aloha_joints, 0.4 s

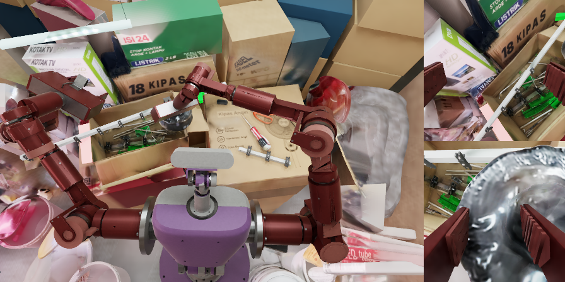R joints 74 107 -25 -64 143 55 37, 428 166 243, 31 40 -86, 56 -81 -18, 40. L joints -58 54 -46 -111 -89 127 -38, 380 376 453, 79 -1 -61, -33 -85 -40, 92. Camera -118 -23 1027, 48 0 -88, 3 -100 1
[-1.009, 0.946, -0.807, -1.940, -1.552, 2.224, -0.662, 1.00, 1.287, 1.866, -0.441, -1.122, 2.504, 0.956, 0.641, 0.43]

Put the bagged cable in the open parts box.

[-1.009, 0.946, -0.807, -1.940, -1.552, 2.224, -0.662, 1.00, 1.267, 2.026, -0.376, -0.986, 2.352, 1.000, 0.973, 0.00]
